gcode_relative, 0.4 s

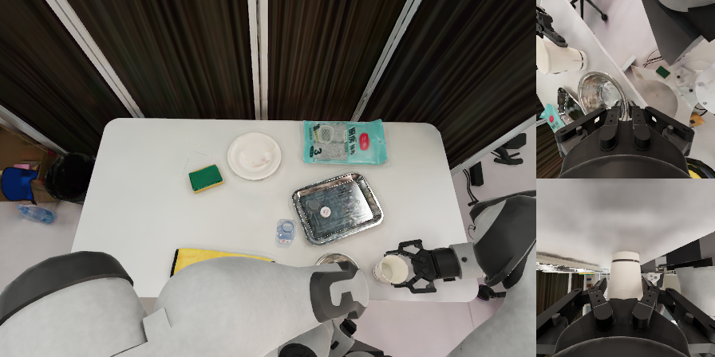R 275 -350 58, -9 94 -34, -100 -10 0, 68. L 211 -161 39, 35 -31 -89, -66 59 -47, 9. Camera 189 -5 896, 39 0 -92, 1 -100 1

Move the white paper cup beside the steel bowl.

T1 G91 G1 X0.8 Y-1.0 Z0.2 A0.0 B0.0 C0.0 S85.0
T2 G91 G1 X-0.1 Y-0.1 Z0.0 A0.0 B0.0 C0.0 S42.4
